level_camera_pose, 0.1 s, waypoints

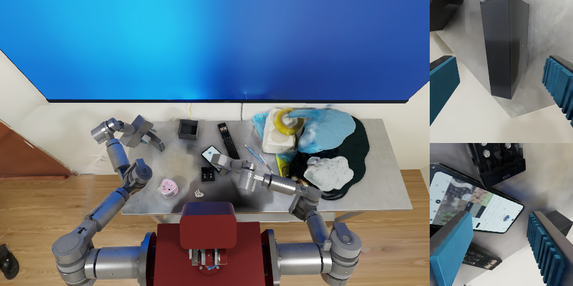R 29 1203 481, -38 85 38, -87 -47 18, 44. L -310 1180 613, 22 92 31, -62 38 -68, 65. Camera 1311, 1 90 44, 100 -1 0
R507801370462585538413453518044 L422795403522592531438538432065

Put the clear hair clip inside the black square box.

R507801370462585537413453517045 L418794401514594531430531435066
